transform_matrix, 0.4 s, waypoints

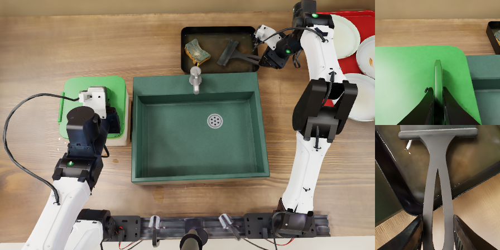R 520 -249 68, 17 37 -91, 85 -52 -5, 31. L 331 233 174, 86 0 -51, 1 -100 1, 9. Camera 30 4 900, 31 1 -95, -2 -100 -1
right matrix: 0.497 0.851 0.171 0.520 0.769 -0.523 0.366 -0.249 0.401 -0.051 -0.915 0.068; gripper: 0.031
left matrix: 0.511 0.009 0.859 0.331 0.015 -1.000 0.002 0.233 0.859 0.011 -0.511 0.174; gripper: 0.009

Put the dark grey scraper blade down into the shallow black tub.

right matrix: 0.503 0.847 0.170 0.520 0.774 -0.530 0.347 -0.251 0.385 -0.043 -0.922 0.066; gripper: 0.000
left matrix: 0.511 0.026 0.859 0.331 0.027 -1.000 0.015 0.235 0.859 0.015 -0.512 0.173; gripper: 0.000
